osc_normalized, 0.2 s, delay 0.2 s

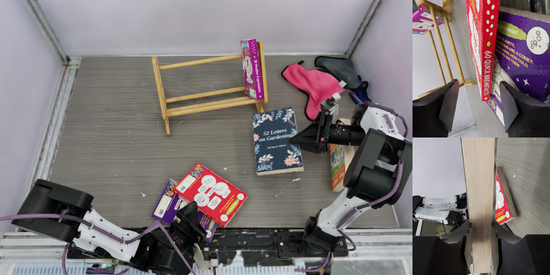R 258 -256 168, 31 91 -29, 1 -31 -95, 22. L 83 40 64, 69 -60 -39, -33 21 -92, 55. Camera -173 -11 966, 49 1 -87, -1 -100 -2

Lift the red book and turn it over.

[0.000, 0.000, 0.000, 0.000, 0.000, 0.000, 1.00, 0.076, -0.061, 0.005, -0.004, -0.002, -0.001, -0.25]
